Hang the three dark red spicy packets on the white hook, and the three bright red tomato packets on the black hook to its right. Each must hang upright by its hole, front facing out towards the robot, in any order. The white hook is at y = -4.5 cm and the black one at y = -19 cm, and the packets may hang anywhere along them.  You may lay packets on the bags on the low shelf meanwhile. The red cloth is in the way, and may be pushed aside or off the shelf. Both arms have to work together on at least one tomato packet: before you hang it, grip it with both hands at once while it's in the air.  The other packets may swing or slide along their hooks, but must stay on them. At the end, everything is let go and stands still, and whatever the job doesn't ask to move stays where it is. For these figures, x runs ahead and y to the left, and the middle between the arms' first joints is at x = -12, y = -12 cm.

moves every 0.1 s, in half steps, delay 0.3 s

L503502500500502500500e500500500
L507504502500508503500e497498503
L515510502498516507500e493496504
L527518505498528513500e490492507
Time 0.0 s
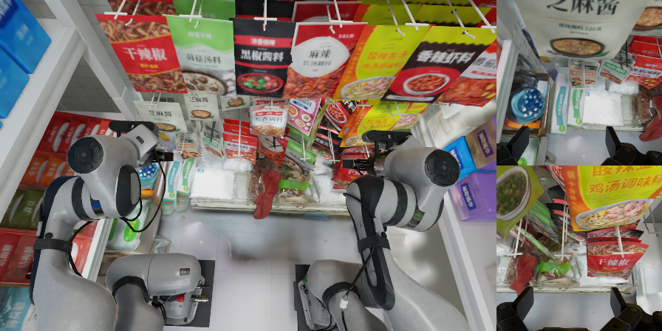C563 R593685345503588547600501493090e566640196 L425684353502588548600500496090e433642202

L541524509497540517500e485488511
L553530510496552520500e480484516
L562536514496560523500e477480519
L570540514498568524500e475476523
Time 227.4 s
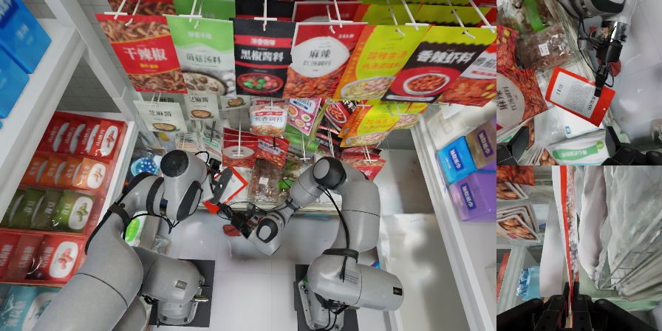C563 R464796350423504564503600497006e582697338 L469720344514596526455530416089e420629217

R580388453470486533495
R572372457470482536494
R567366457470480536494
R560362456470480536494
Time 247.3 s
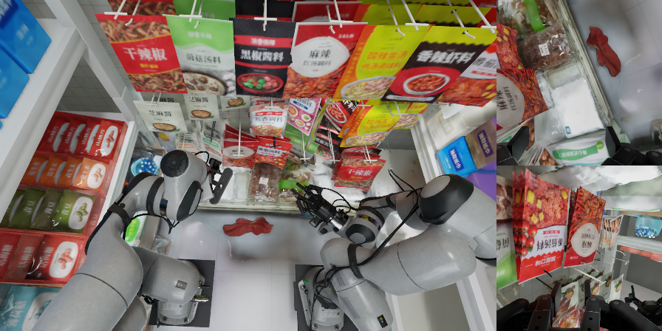C563 R550743350425491565434508425031e620633285 L469720344514596526455530416089e420629217

hold
hold
hold
hold
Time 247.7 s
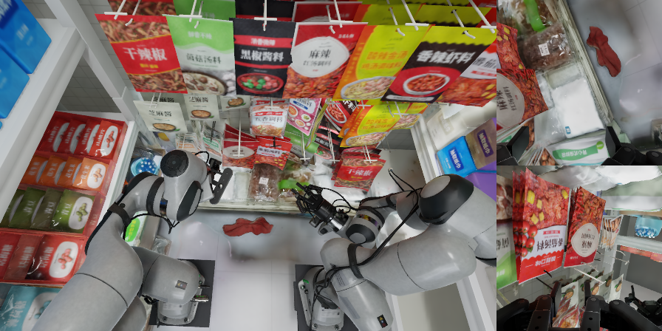C563 R550743350425491565434508425031e620633285 L469720344514596526455530416089e420629217

hold
hold
hold
hold
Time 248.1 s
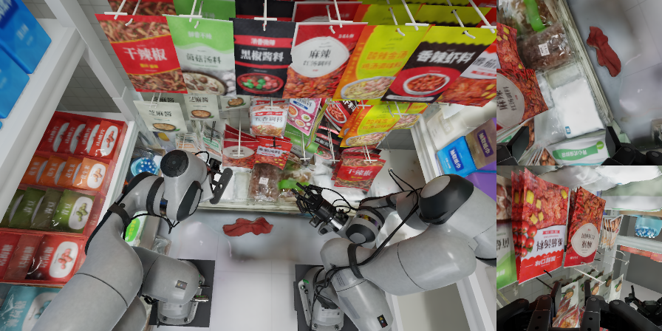C563 R550743350425491565434508425031e620633285 L469720344514596526455530416089e420629217

hold
hold
hold
hold
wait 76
done
